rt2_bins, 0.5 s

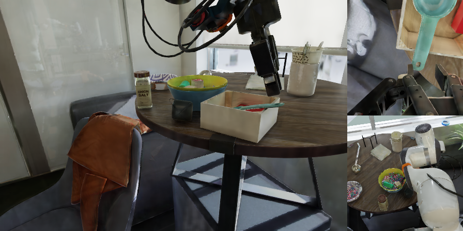R 508 -521 105, -1 -33 -95, 99 12 -5, 36. Camera 76 -607 215, 74 57 -37, 59 -80 -5

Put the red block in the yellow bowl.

0 140 141 127 142 139 198 152
